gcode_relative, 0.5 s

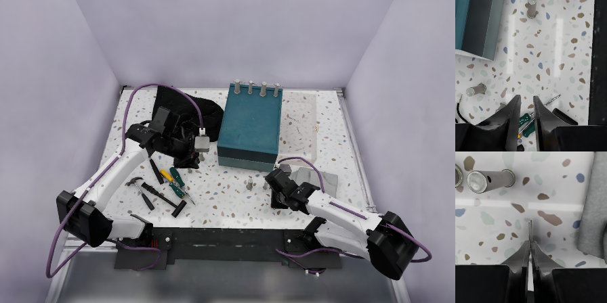R 145 -178 26, 44 13 -89, 3 -99 -13, 3. L 217 106 203, 3 -72 -70, -100 -5 1, 13. Camera -184 -15 979, 50 2 -87, 2 -100 -1

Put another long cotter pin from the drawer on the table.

T1 G91 G1 X-0.2 Y-0.5 Z-0.2 A0.1 B-0.1 C-0.2 S0.0
T2 G91 G1 X0.0 Y0.0 Z0.0 A0.0 B0.0 C0.0 S13.0
